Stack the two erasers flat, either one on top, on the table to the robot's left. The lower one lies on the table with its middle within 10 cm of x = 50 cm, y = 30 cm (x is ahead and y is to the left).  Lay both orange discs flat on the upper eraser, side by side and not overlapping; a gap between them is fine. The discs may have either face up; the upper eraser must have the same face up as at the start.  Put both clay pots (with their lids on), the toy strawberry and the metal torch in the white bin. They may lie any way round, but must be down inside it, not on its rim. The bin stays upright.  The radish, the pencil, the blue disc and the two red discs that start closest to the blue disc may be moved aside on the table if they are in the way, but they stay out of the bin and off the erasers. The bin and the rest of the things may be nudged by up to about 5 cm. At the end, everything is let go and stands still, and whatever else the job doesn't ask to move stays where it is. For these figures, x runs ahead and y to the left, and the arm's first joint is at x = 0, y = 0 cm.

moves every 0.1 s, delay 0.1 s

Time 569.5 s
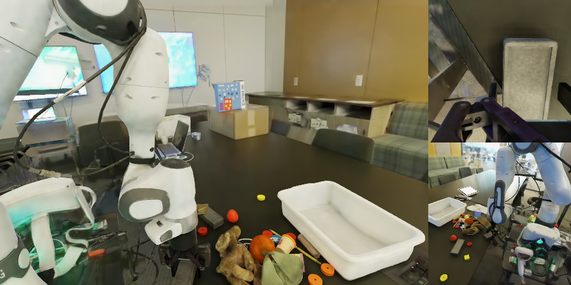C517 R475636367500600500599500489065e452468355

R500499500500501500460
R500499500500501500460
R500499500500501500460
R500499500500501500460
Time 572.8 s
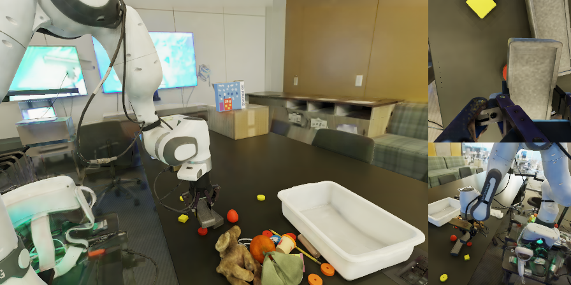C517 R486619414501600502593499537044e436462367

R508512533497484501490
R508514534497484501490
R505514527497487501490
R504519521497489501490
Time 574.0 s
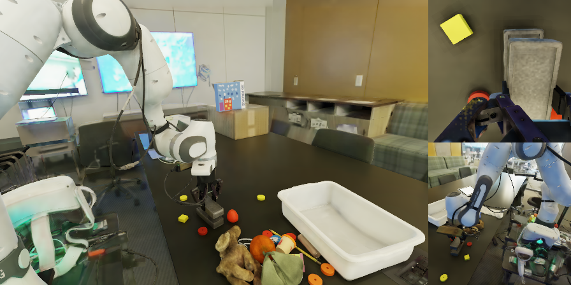C517 R491624431501600501582499557044e439472374

R498516502498496501490
R499514503498496501490
R499511503499496501490
R499510503499496500490
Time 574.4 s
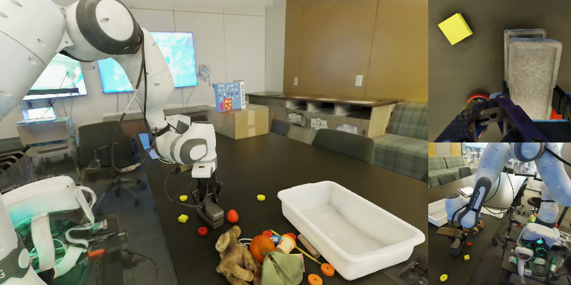C517 R491626431500600501582499557044e440473375

R498509502499496501490
R498509502499496501490
R498508502499497500490
R499506501
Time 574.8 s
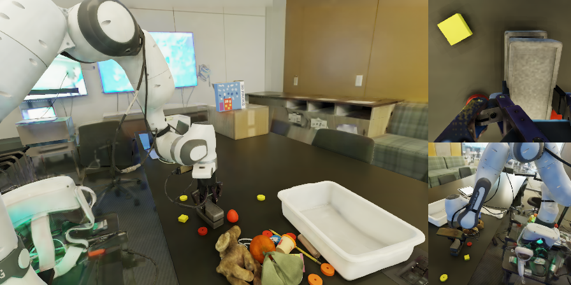C517 R490627431500600501581500559044e440474376

R500503500
hold
hold
hold
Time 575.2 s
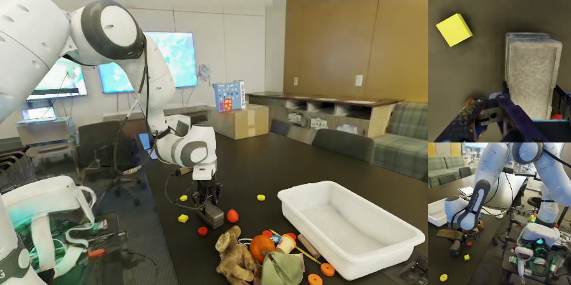C517 R490629432500600500580500560044e440476376

hold
hold
R500499499
R500499498
R500499498
R500499498
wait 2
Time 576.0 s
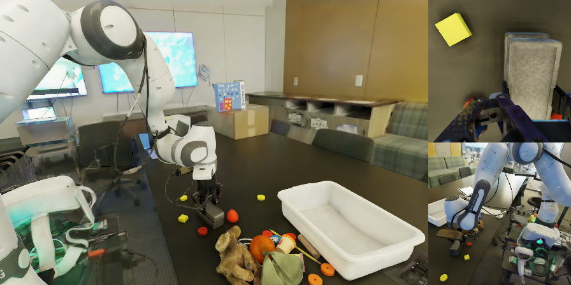C517 R490629432500600500580500560044e440476377

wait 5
R499499499500500501524
R499499499500500501524
R499499500500500501524
R499499500500500501517
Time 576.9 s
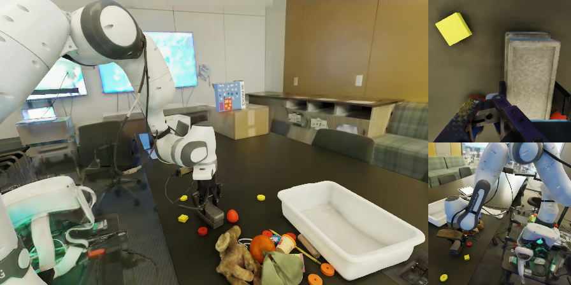C517 R490629432500600500580500560055e440476377

R499499500500500501508
hold
hold
hold
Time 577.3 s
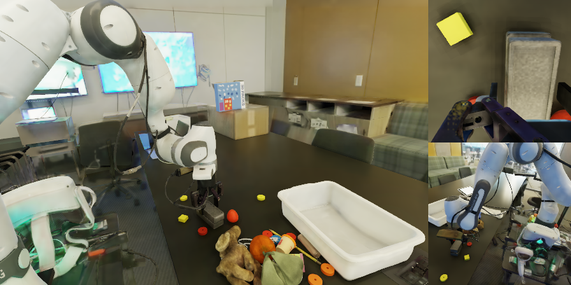C517 R490629432500600499580500560067e440475377

hold
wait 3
R500494501
R500489501
R503481500500495500500
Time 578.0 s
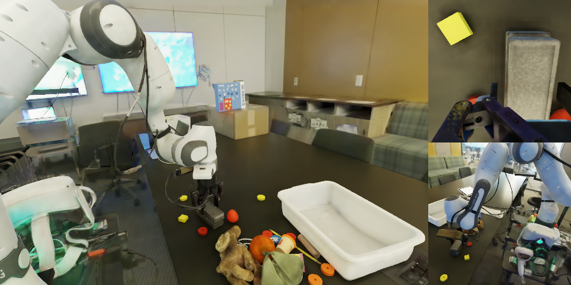C517 R490628432500600500580500560067e440475376

R506476499500492500500
R513476497500485500500
R519479494500480500500
R526486493500476500500
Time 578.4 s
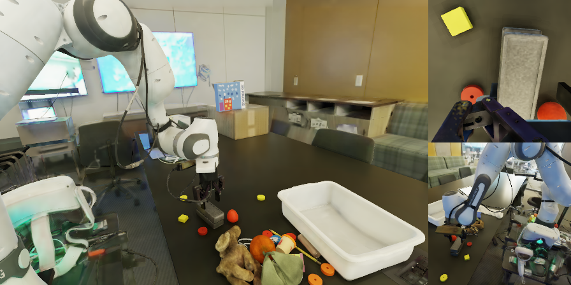C517 R493622432500600500574500567067e440472374

R530491493500474500500
R533495495500472499500
R535497498500471499500
R533501500500472500500
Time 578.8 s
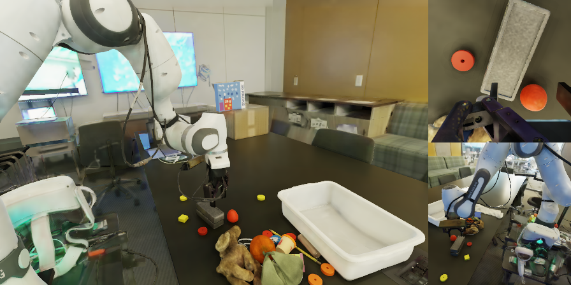C517 R501617429500600500554500584067e444470369

R531505501500475500500
R524509503500481500500
R519516505499486500500
R514521506499489499500
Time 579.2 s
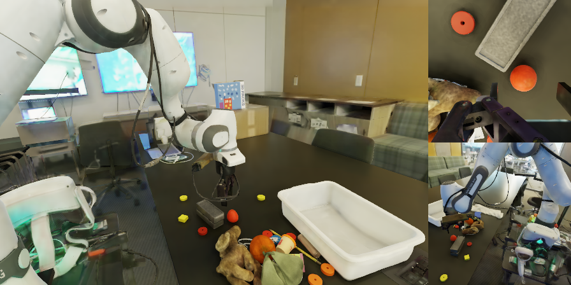C517 R509615427500600500535500594067e447471365

R512522507500491499500
R510521507500492499500
R510520507500494499500
R509520507500496499500
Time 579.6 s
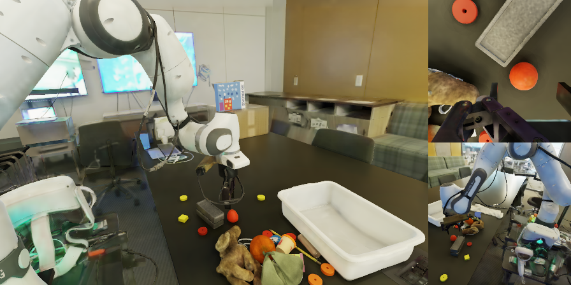C517 R511618426499600499526501597067e450474366

R508520507
R507519507
R507516507
R507513507
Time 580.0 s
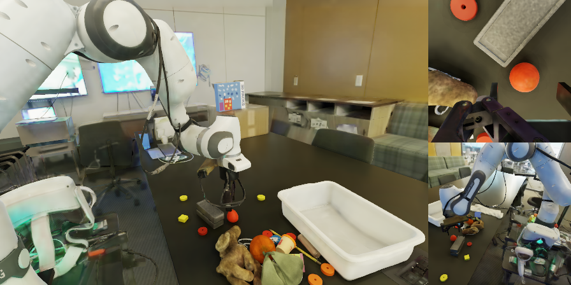C517 R512621426499600499524502597067e451476367

R507511506
R506510506
R506510506
R505509505
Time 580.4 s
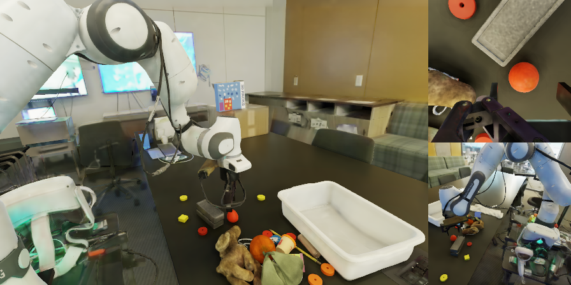C517 R512622427499600499524502597067e451477367

R504508505
R503505504
R502502502
R501499501
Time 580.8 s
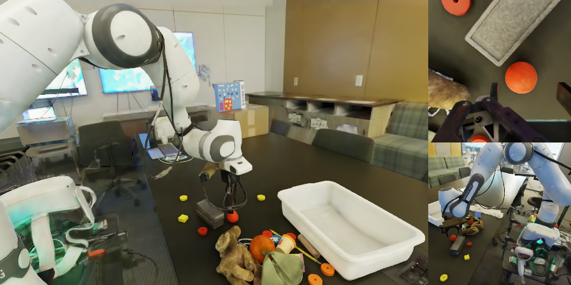C517 R513624428500600499523501597067e452480368

R500498500
R499497499
R499498499
R498498499
R498498499
R498498499
R498498499
R499498498
R499498498
R499498498
R499498498
R498498498
R498499498
R498499498
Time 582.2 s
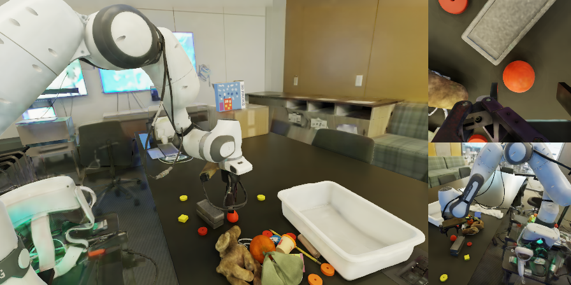C517 R514624428500600499523501597067e452480368

hold
hold
hold
hold
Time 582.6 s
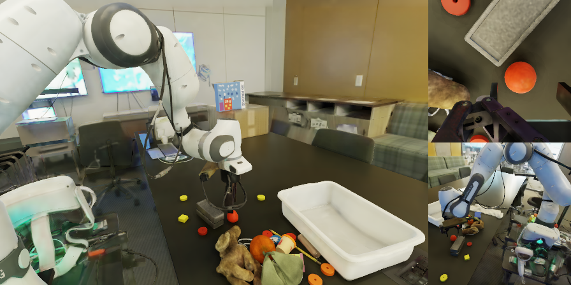C517 R513624428500600499523501597067e452479368

hold
R501502500500497500500
R501504499500495500500
R501512499501491500500
R501519498501488500500
R501518500501490500500
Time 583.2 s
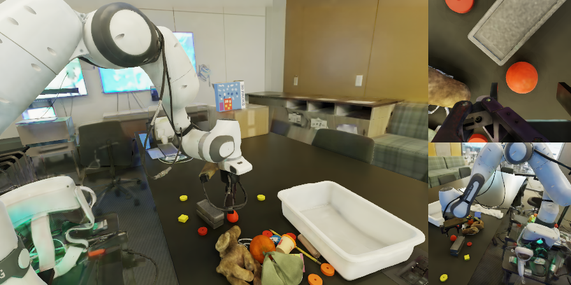C517 R513625427501600499518501598067e452479368

R501522501501493501500
R502523503501495501500
R502523505501496500500
R504522506
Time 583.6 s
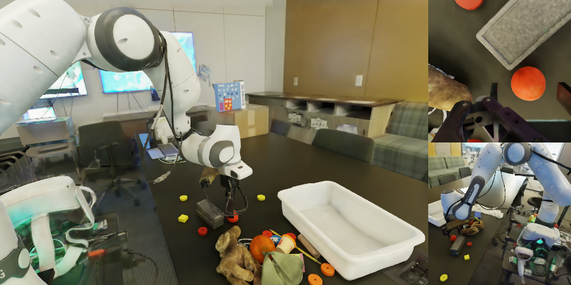C517 R512628426500600499512501599067e454481368

R505520506
R506517507
R507516507
R507517507
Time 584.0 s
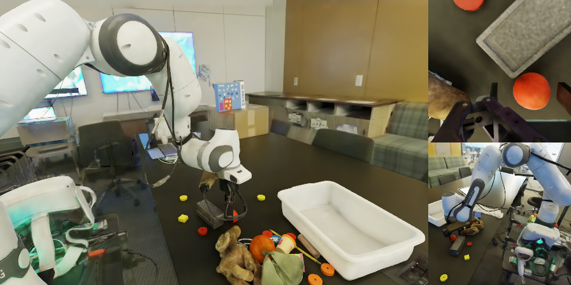C517 R511632426500600499511501599067e454483368

R507518507
R507516506
R507513506
R507511506
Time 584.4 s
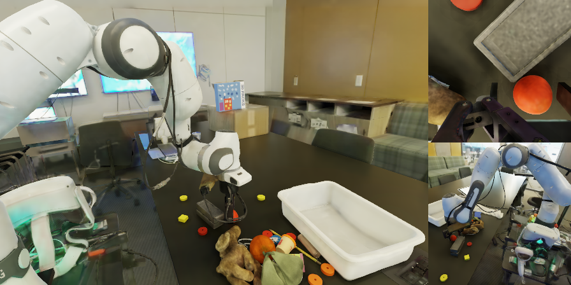C517 R511634426500600499511501599067e455485369

R507509506
R507509506
R507509506
R506509505
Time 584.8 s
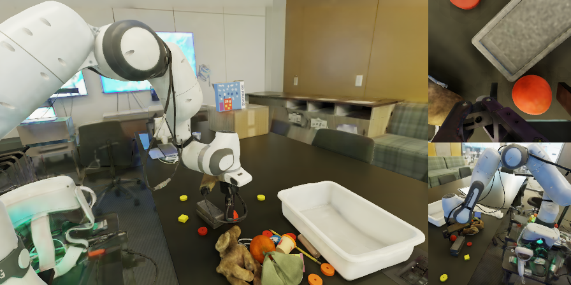C517 R512635426500600500511500599067e455486369

R504507503
R503504502
hold
hold
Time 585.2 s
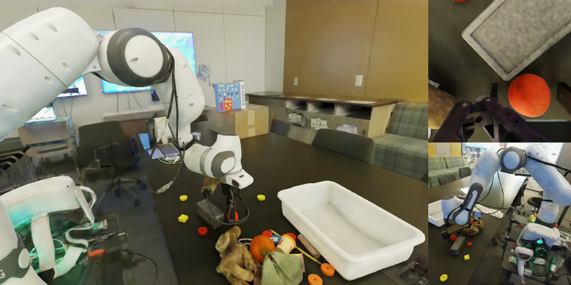C517 R513637427501600500510500600067e456488370

R499498499
R498498498
R498498498
R498498498
R498498498
R498498498
R498498498
R498498498
R498498498
R498498498
R498498498
R498498498
R499498498
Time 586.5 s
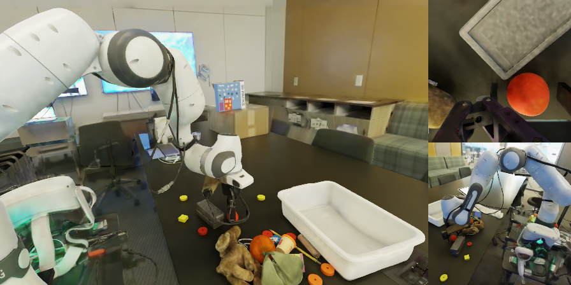C517 R514637428501600500510500600067e456489370

R499498499
hold
hold
hold
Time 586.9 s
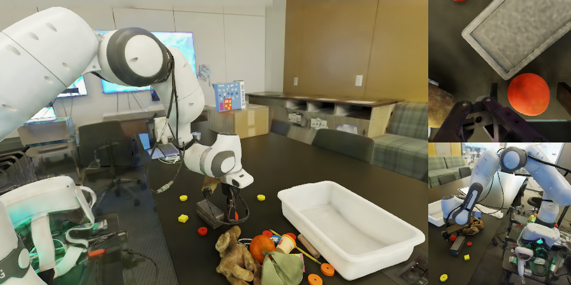C517 R513637427501600500510500600067e456488370

hold
hold
R500500500500500501460
R500500500500500501460
R501500500500500500460
